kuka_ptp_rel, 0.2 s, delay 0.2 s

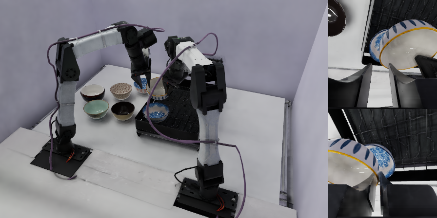R joints 37 105 105 -70 2 55, 301 -44 204, 30 17 -94, -26 -93 -25, 6. L joints -38 104 111 -79 -4 -57, 288 61 229, 29 -13 -95, 31 -93 22, 31. Camera -584 -359 820, 75 29 -60, 36 -93 0

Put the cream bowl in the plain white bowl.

R: GRIP(0.0)
L: PTP_REL {A1 -0.06, A2 -0.11, A3 -0.54, A4 0.10, A5 -0.09, A6 0.02}
L: GRIP(30.8)
